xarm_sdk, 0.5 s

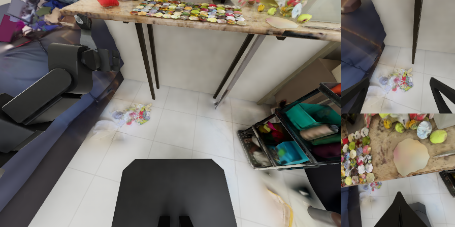R 626 -363 108, 53 9 -84, -35 -88 -31, 0. L 611 280 -84, 84 11 -53, 3 -99 -14, 99. Base. Camera 221 23 157, 51 -1 -86, -1 -100 1
right.set_servo_cartesian([626.2, -363.2, 108.2, -159.8, -25.9, -30.6])
right.set_gripper_position(0)
left.set_servo_cartesian([610.5, 280.0, -84.2, -165.0, -56.5, -10.6])
left.set_gripper_position(845)
base.move(0.0, 0.0, 0.0)

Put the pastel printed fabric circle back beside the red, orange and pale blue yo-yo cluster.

right.set_servo_cartesian([639.5, -364.8, 99.2, -174.3, -19.8, -16.0])
left.set_servo_cartesian([610.5, 280.0, -84.2, -165.2, -56.4, -10.5])
